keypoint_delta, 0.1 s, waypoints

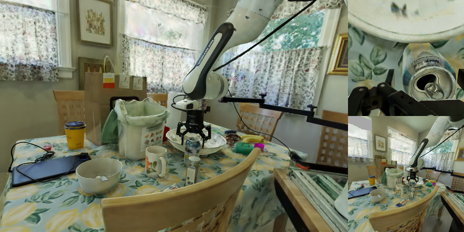R 104 295 768, 1 100 -1, 97 -1 -23, 87. Camera 384, 2 21 98, 100 -7 0

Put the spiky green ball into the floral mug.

R504468496495500503504501500
